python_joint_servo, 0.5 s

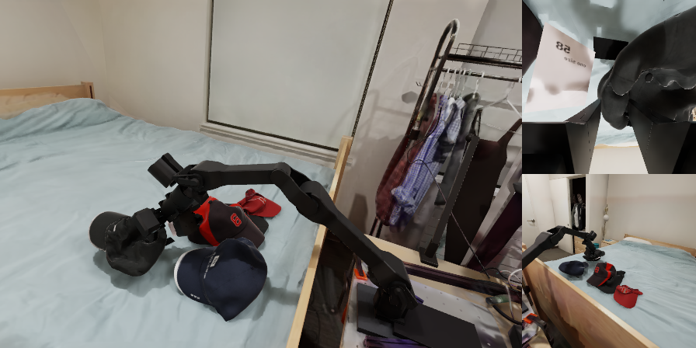R joints 4 146 131 -38 8 -165, 635 20 125, 61 -11 -79, 23 97 4, 26. Camera 212 536 592, 24 -88 -42, -94 -31 11
arm.servo_j([0.073, 2.545, 2.291, -0.670, 0.148, -2.874])
arm.gripper.move(0.026)

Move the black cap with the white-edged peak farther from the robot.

arm.servo_j([0.075, 2.563, 2.277, -0.651, 0.151, -2.876])
arm.gripper.move(0.000)
